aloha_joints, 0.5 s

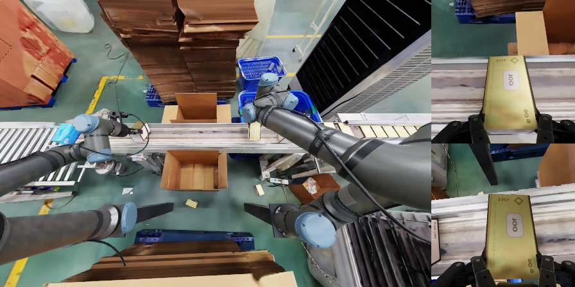R joints -63 -110 -99 -72 91 -148, 535 -341 103, -19 -5 -98, 9 99 -6, 63. L joints -79 -92 -135 -22 87 11, 495 420 100, 40 0 -92, 0 -100 0, 62. Camera 118 -94 779, 40 1 -92, 0 -100 -1
[-1.372, -1.599, -2.354, -0.383, 1.511, 0.184, 0.71, -1.097, -1.913, -1.726, -1.251, 1.589, -2.576, 0.72]

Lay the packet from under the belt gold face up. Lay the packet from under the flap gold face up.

[-1.323, -1.677, -2.569, 0.182, 1.433, 0.197, 0.25, -1.159, -2.084, -1.491, -1.544, 1.710, -2.734, 0.27]
